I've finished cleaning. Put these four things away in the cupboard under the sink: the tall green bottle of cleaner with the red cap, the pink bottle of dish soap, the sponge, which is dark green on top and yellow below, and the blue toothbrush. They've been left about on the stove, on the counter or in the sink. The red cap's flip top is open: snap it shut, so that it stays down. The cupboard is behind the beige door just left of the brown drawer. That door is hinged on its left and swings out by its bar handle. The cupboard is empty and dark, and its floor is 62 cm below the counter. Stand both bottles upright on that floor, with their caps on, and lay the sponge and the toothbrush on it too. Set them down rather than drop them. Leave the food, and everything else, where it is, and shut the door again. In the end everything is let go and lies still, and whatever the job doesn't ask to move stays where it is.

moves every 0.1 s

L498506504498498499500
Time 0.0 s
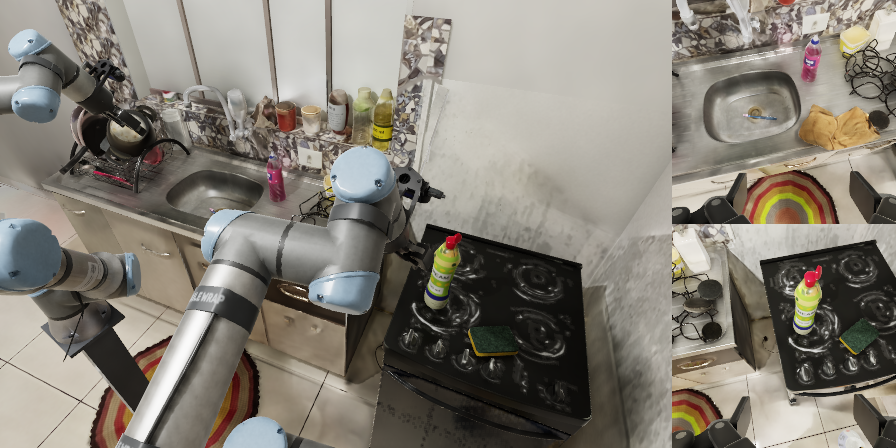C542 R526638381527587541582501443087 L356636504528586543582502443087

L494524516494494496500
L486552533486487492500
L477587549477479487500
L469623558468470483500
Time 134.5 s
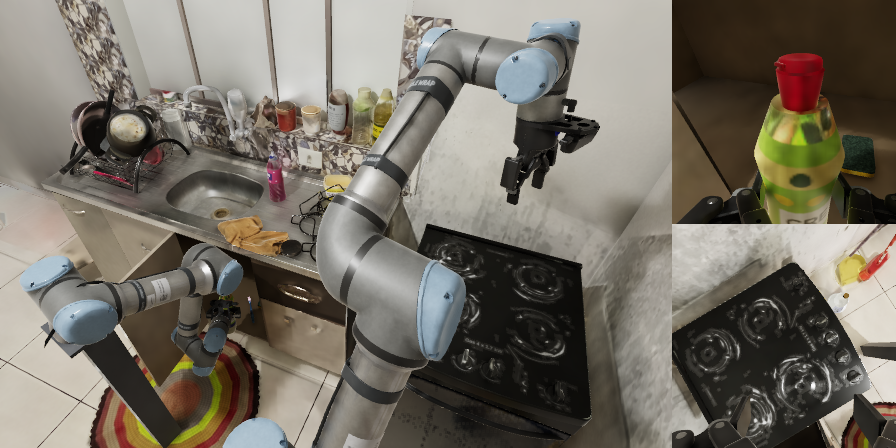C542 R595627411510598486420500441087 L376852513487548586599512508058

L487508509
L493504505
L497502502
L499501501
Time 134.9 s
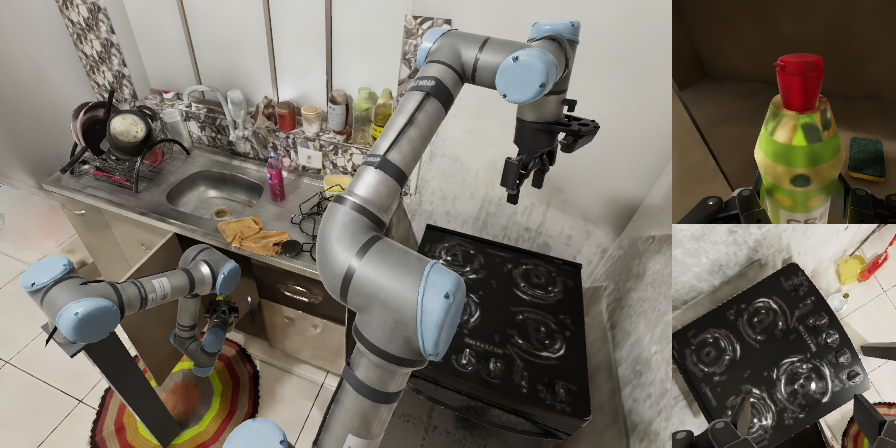C542 R595627411510598486420500441087 L374853515486548587599512510058

hold
hold
L500502504
L501509513501498499490
L501518528502496498490
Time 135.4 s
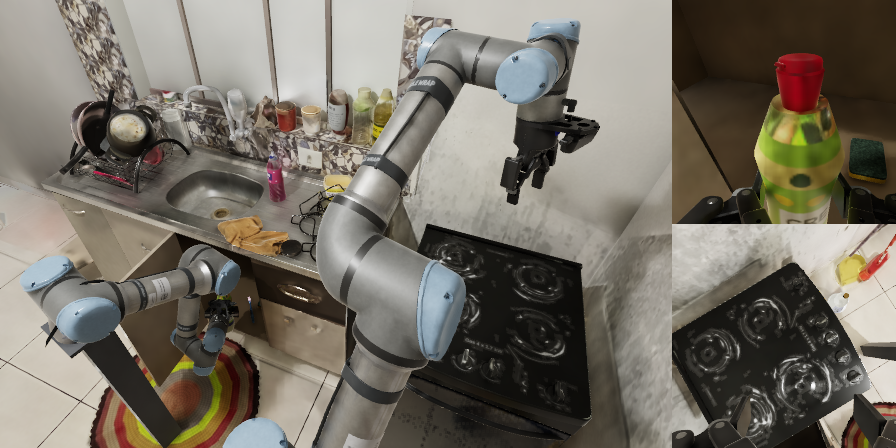C542 R595627411510598486420500441087 L374854516485547587599512510058

L501528545503493498490
L500535562504491497490
L497538577505488496490
L494538588506487496490
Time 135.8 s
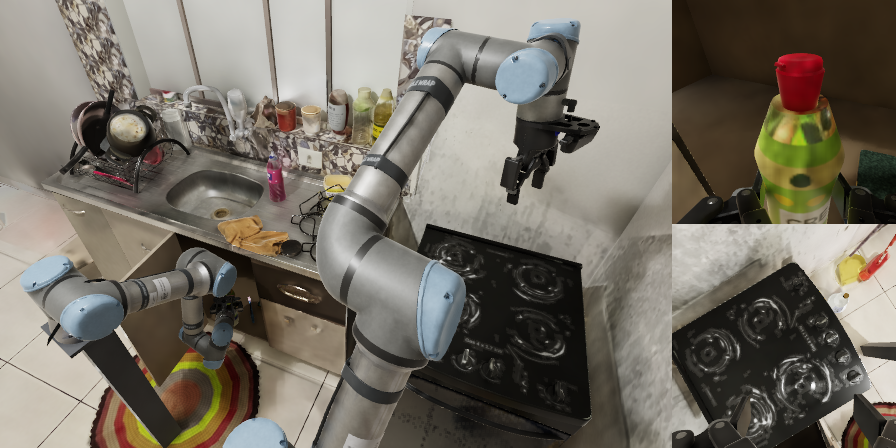C542 R595627411510598486420500441087 L374862530481545587598509517058

L490533595507486495490
L485526596507486495490
L482518593507486496490
L480511584507487496490
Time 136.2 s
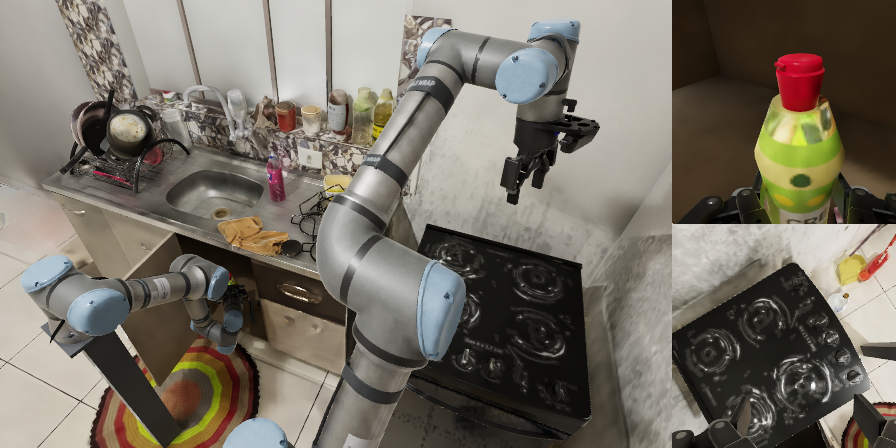C542 R595627411510598486420500441087 L371869552472541587596504529058

L480505570506489497490
L484502552504492498490
L489500534503495499490
L493500519501497499490
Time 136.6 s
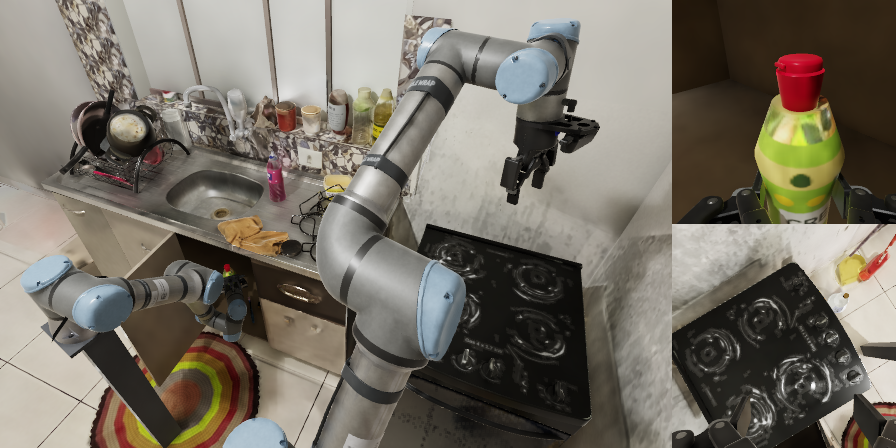C542 R595627411510598486420500441087 L367870566466538586593500536058

L497500510
L498500504
hold
hold
